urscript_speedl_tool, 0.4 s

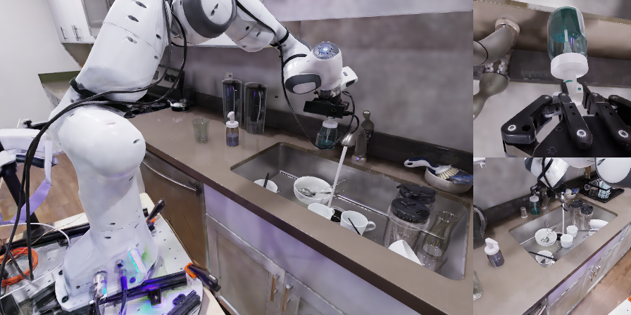R 387 279 917, 38 73 57, -82 -1 57, 23. Camera 468, 0 46 89, 100 1 0

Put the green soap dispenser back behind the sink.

speedl(in_tool([-0.045, -0.018, 0.087, 0.17, -0.01, 0.19]), a=5)
rq_move(254)
